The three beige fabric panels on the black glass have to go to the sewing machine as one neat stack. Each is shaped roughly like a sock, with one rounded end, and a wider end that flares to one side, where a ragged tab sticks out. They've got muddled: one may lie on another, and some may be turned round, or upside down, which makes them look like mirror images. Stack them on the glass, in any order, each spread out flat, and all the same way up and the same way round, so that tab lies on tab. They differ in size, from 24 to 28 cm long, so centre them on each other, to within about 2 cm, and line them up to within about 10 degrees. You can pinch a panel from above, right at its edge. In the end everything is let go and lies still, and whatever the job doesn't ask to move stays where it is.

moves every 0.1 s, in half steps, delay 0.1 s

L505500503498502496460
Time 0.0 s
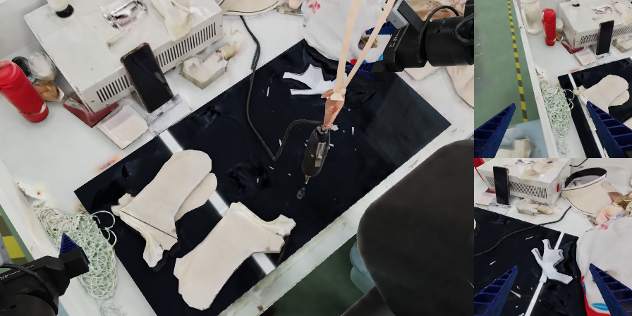C567 R567701398428557540549502587104e634677312 L424672285468561572592502539103e462670192

L510498506492504493460
L520496514483506486460
L529494519475510479460
L540490527466516471472e429390544
L548490532459520467488e432372562
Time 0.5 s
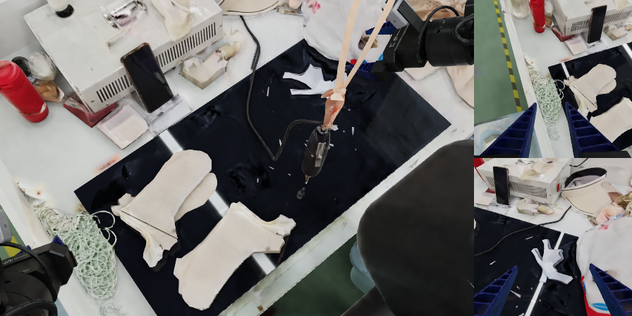C567 R567701398428557540549502587104e634677312 L430672288483575564594494533037e454661200

L547490531455520470500
L552492534453520469500
L553496537463508476500e491432605
L554502538471498486500e500444576
L548514532480478498500
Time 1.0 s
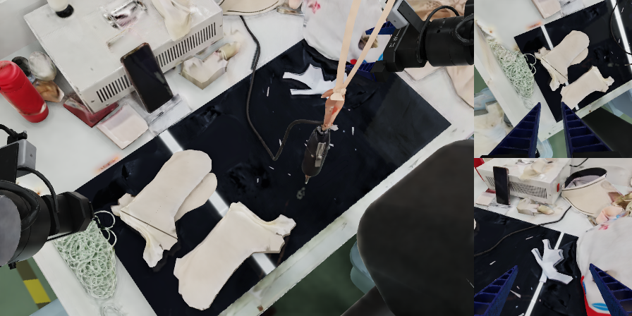C567 R567701398428557540549502587104e634677312 L444671296511594533595480525031e445638222

L550522533490462506500
L549528531496452516500
L552530530498446520500e506484526
L555532529497446521500e511474545
L547532527493446524500
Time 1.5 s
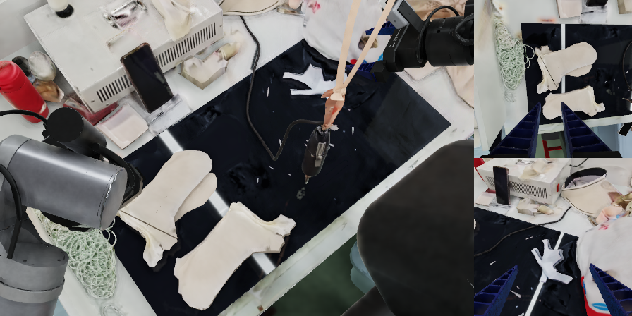C567 R567701398428557540549502587104e634677312 L456677305490596526576490565031e447635233

L550532529490446522500
L549532531488446521500
L542532536490448517500
L541534537490450513500
L533540547495460501500
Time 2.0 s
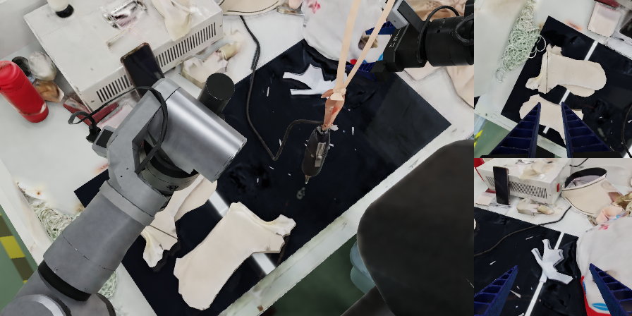C567 R567701398428557540549502587104e634677312 L468686313465594507534506594031e457629254

L527546557502470492500
L520554569513482482500e524502523
L520560578519492474500e509506508
L508558583525498473500
L512564583526502471500
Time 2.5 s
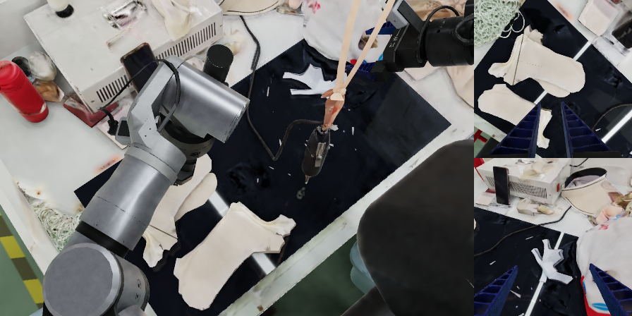C567 R567701398428557540549502587104e634677312 L475699330478597510518494598031e466631264

L514568577524504470500
L515570575523504472500
L510578559517502478500
L509582544513504482500
L504578525507502488500
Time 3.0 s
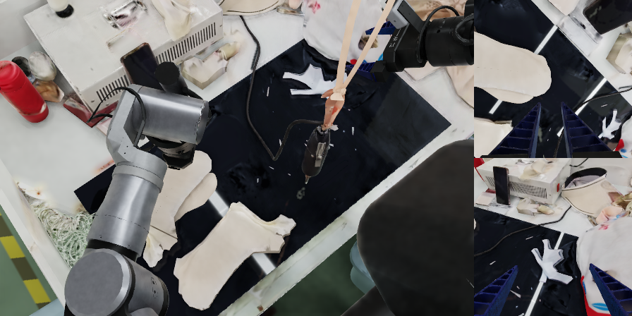C567 R567701398428557540549502587104e634677312 L479717349501595530519470593031e468643264

L500570512504498493500
L501548503
L498532499
L500514500
L501506498
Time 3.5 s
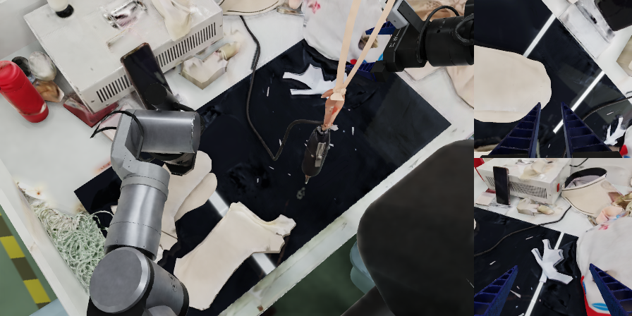C567 R567701398428557540549502587104e634677312 L479730352506594533517466593031e473650265

hold
hold
L502506501
L501510503
L501512503
L501510503
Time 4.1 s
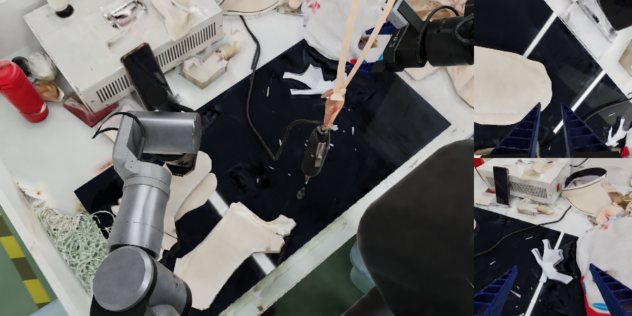C567 R567701398428557540549502587104e634677312 L479731352506594533517466593031e474650266

L503510502
L503510502
L501510503500498500500
L501510503
L502510501
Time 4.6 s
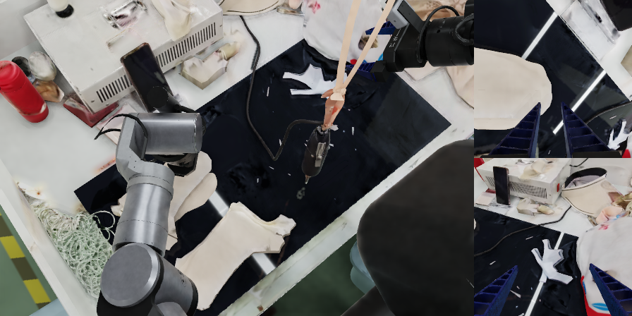C567 R567701398428557540549502587104e634677312 L479733353505594533517466593031e476651267

L502512501
L501512503
L501510503
L501508503
L502508501
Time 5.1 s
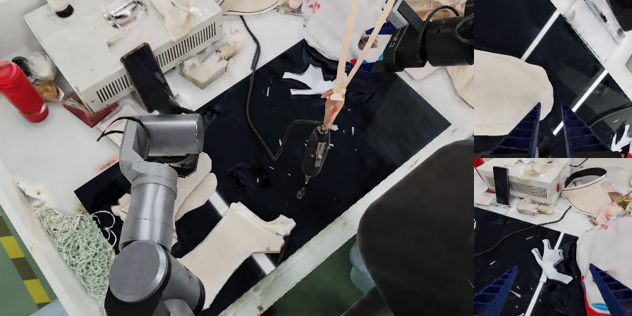C567 R567701398428557540549502587104e634677312 L479736354505594533516466593031e478652268

L502504501
L502508501
L502510501
L503506499
L503506499
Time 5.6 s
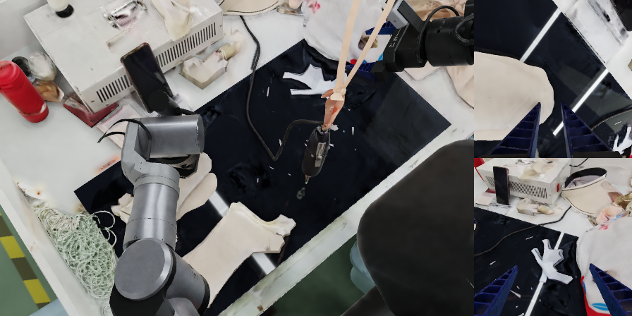C567 R567701398428557540549502587104e634677312 L480738354505594533517466593031e479653269

L502510501
L500508500
L500500500
L500500500
hold
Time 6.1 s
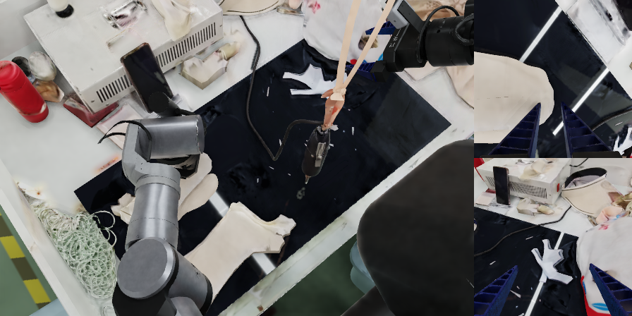C567 R567701398428557540549502587104e634677312 L480738354505594533516466593031e480653269

hold
L500502500500500500469
L500502500500500500469
L502500501500500500483
L500500500500500500493
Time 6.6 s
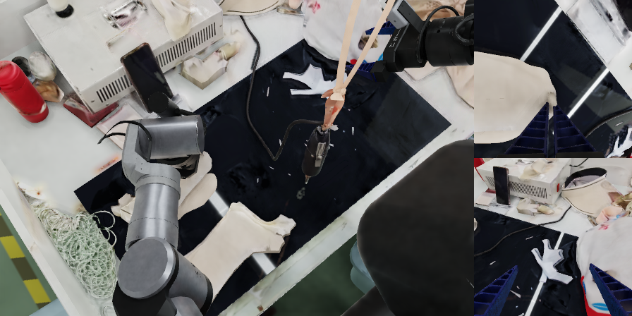C567 R567701398428557540549502587104e634677312 L480739354505594533516466593008e480653269

L500500500500500500493
L500500500500500500493
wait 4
L498494496
L497490494
L487476486498496499492
L484466479498494499492
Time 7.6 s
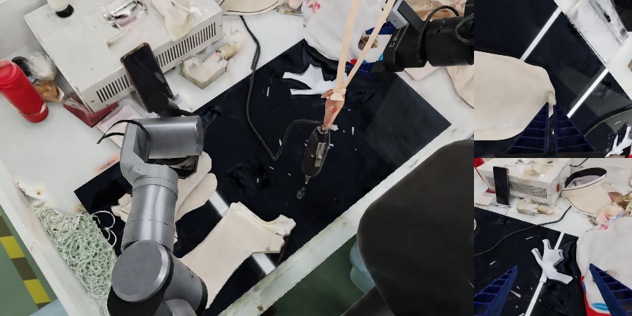C567 R567701398428557540549502587104e634677312 L479737353505594533515466593008e477652267

L476450473498490499492
L477442464499488497492
L469426457498484496492
L465418452498482496492
L463410451499478495492
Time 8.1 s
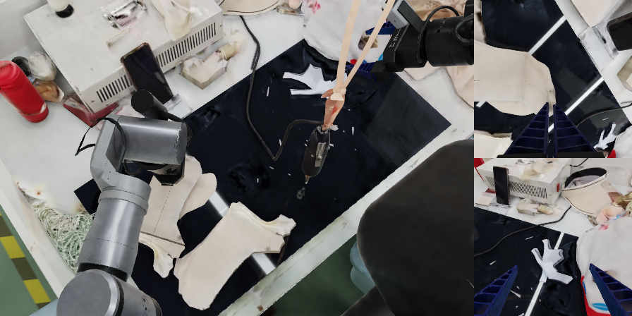C567 R567701398428557540549502587104e634677312 L472723344503595531502469595008e463647257

L463408449499476495492
L462408450499474495492
L462408450498472492492
L460410449498470492492e470472453
L458410448500468493492e474474453
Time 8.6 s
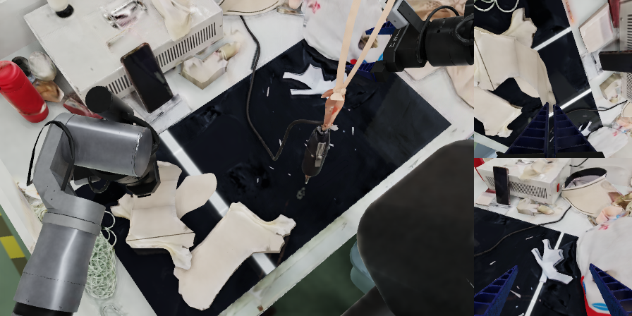C567 R567701398428557540549502587104e634677312 L462700330502596529477472593008e452637245

L462416450500470493492
L461418452500472493492
L467422458501472494493
L467426461501472494493
L473432466501472494493
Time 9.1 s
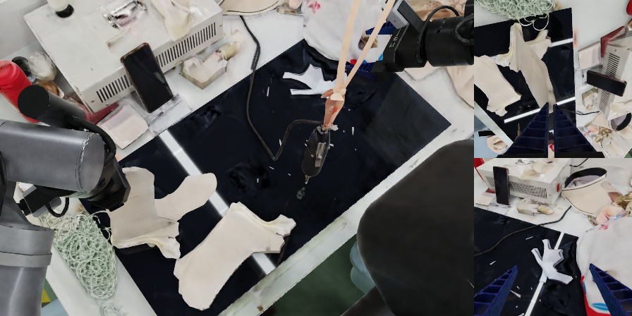C567 R567701398428557540549502587104e634677312 L452680318501596528450476583008e446629234

L474436469501472494493
L477442471501476494493
L478446474503476495493
L481452480503478495493
L485458482503482495493e500464477
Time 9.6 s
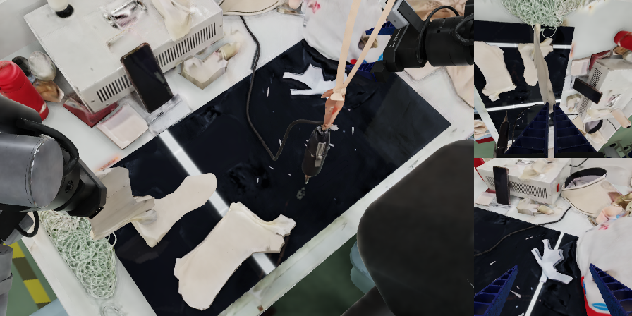C567 R567701398428557540549502587104e634677312 L446666310500596529431479569008e445622228

L487468486502484497493e500466477
L485474487501486498493
L493484492501492498493
L492488493
L498492496
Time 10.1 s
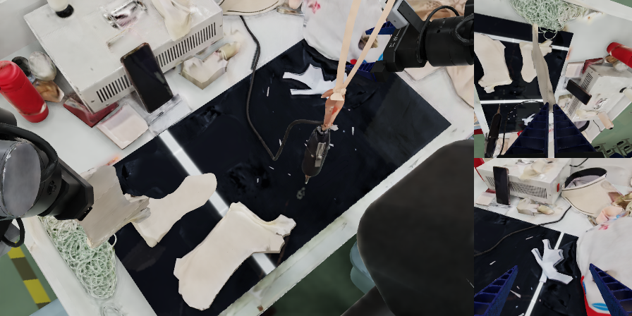C567 R567701398428557540549502587104e634677312 L444660307500595530423480561008e445617224

L498494499e500488496
hold
hold
hold
hold
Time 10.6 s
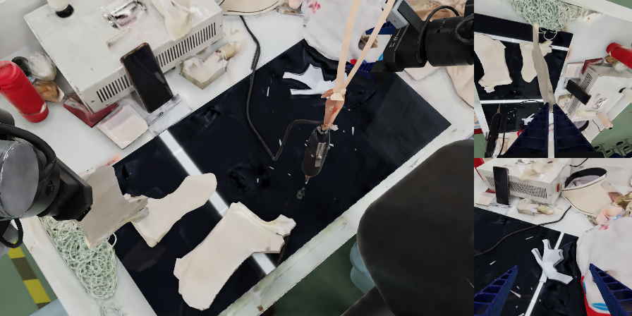C567 R567701398428557540549502587104e634677312 L444659307500595530423480561008e445616223

hold
hold
hold
hold
hold
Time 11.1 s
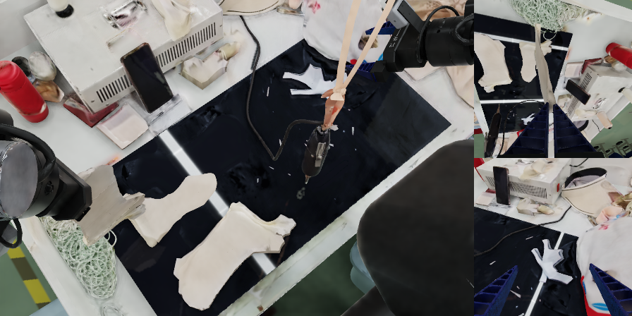C567 R567701398428557540549502587104e634677312 L444659307499595530423480561008e445615223

hold
hold
hold
hold
hold
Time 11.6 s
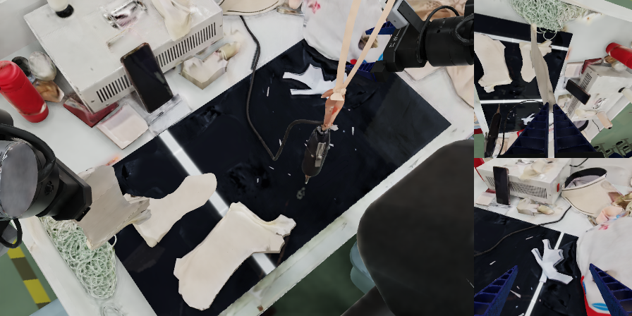C567 R567701398428557540549502587104e634677312 L444659307499595530423480561008e445615223

hold
hold
hold
hold
hold
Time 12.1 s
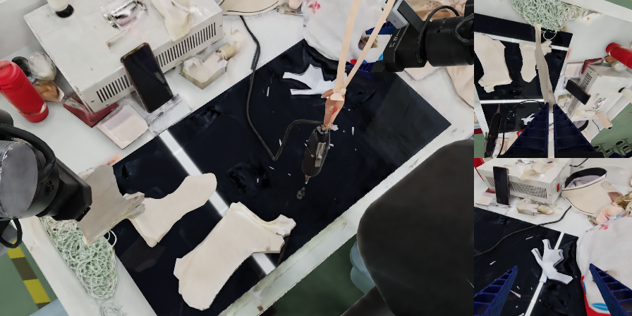C567 R567701398428557540549502587104e634677312 L444659307499595530423480561008e445615223

hold
hold
hold
hold
hold
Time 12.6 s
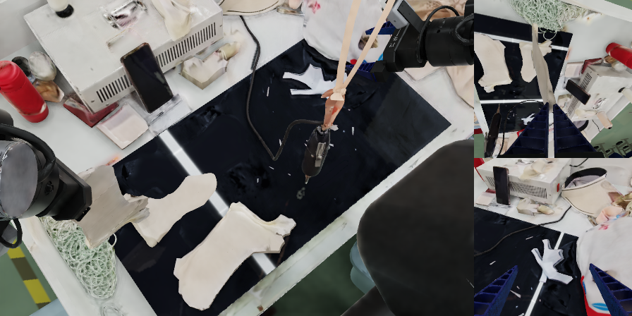C567 R567701398428557540549502587104e634677312 L444659307499595530423480561008e445615223

hold
hold
hold
hold
hold
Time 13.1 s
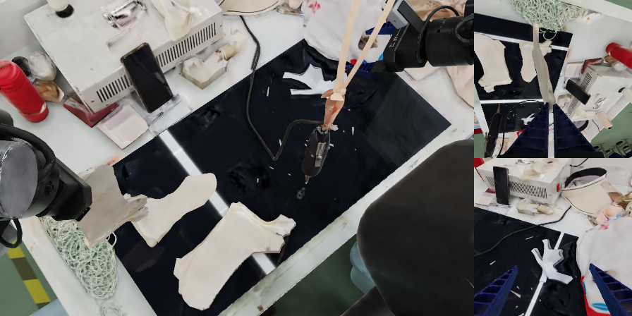C567 R567701398428557540549502587104e634677312 L444659307499595530423480561008e445615223

hold
hold
hold
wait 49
L499500497499496497493
L498500496499494497493
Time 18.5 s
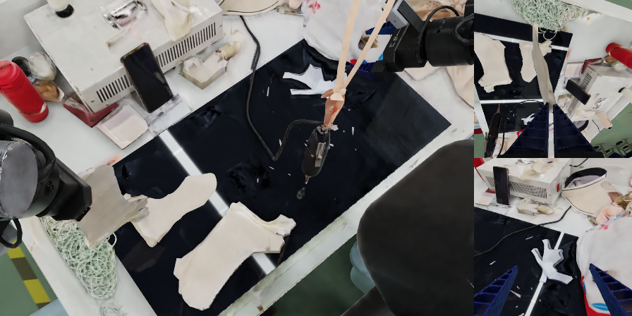C567 R567701398428557540549502587104e634677312 L444659307500595530423480560008e445615223

L492500493499488495493
L490500490497482489493
L483500481496474484493
L478500478494468483493e502486485
L470500471494462478493e500486479
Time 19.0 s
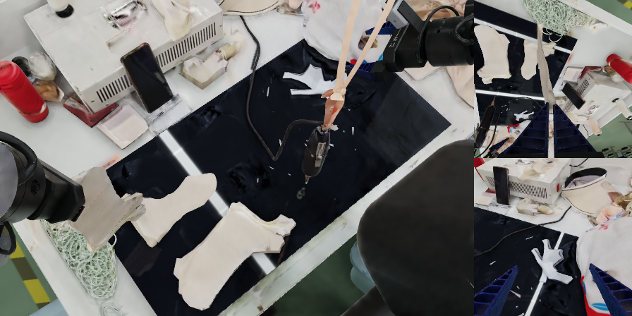C567 R567701398428557540549502587104e634677312 L441658304504596528413489548008e445615222

L465500468495456476493
L460502461495448472493
L459504458497446468493
L457504459500446468493
L459504463503446470493
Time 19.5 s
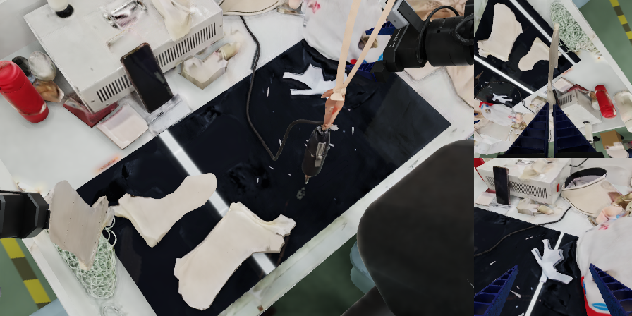C567 R567701398428557540549502587104e634677312 L432658295515594529401514507008e445613215

L472510472509450473493
L483516481512454475493
L505526496514460480493
L518530505514466483493
L541538521514474487493
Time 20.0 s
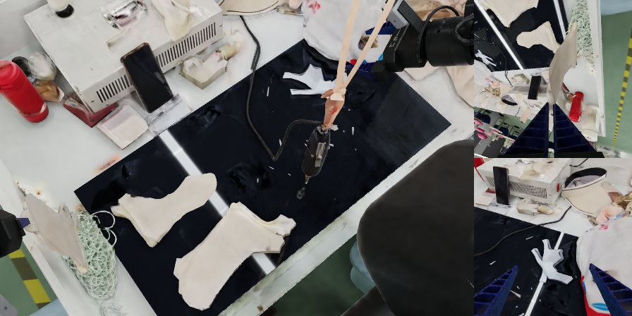C567 R567701398428557540549502587104e634677312 L428661291520586547412537469008e446614200

L551544532513478489493
L571554545511486493493
L575562550509490496493
L582566554506496497493
L584570555502498497493
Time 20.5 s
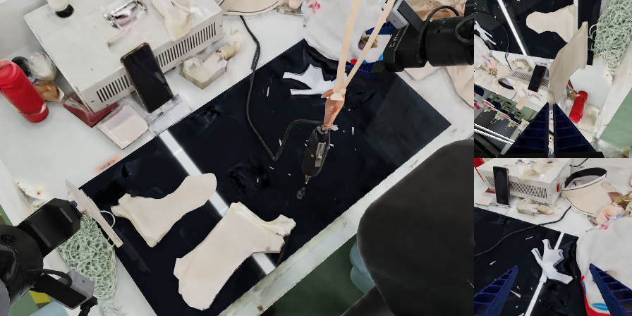C567 R567701398428557540549502587104e634677312 L441673303515578560421546460008e447615194

L581570556
L581568556498502499493
L579572552495504501493
L579574552494506503493
L577574551488510505493e500570585
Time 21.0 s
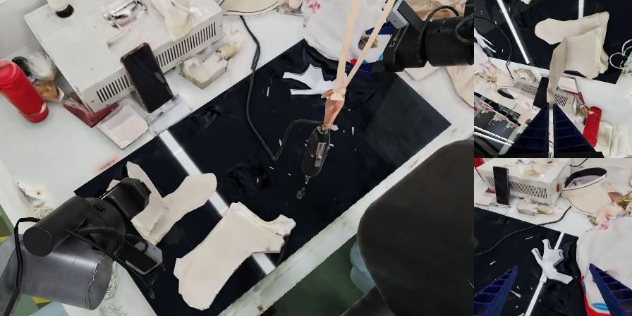C567 R567701398428557540549502587104e634677312 L460691317514579559421545459007e444626208

L576574553485512505493e508576595
L570570554485512505493
L569572553482514508493
L562574549477514508494
L557576546473516507494e555550612
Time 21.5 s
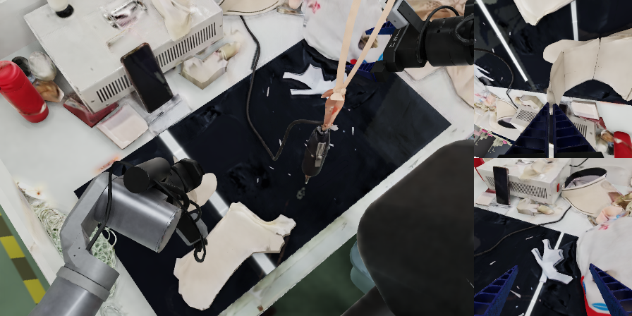C567 R567701398428557540549502587104e634677312 L478710330515588545413534463007e448641233

L546574540469514505494e567544608
L544570536468512503494
L530560529471510502494
L524556523474508501494
L510544515477504500494
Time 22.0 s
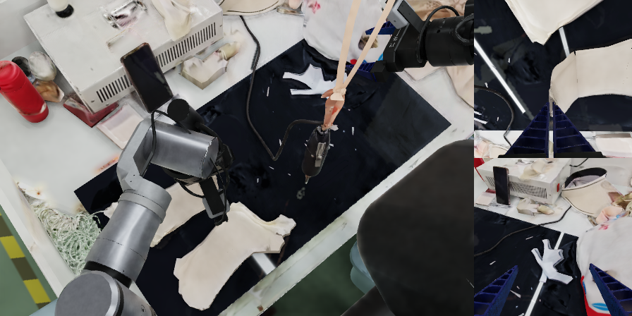C567 R567701398428557540549502587104e634677312 L490728339516597519407522469007e465648259

L507536508479504500494
L501526503485502498494
L498518499489498499500
L497506501
L500500500500500500500
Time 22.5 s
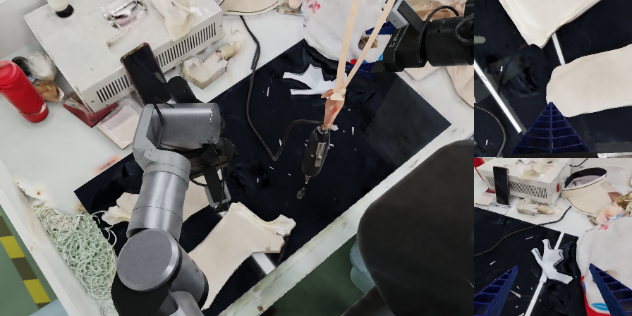C567 R567701398428557540549502587104e634677312 L491735341517598505407518469000e480649270

L500500500
hold
L503504499
L503502499
hold
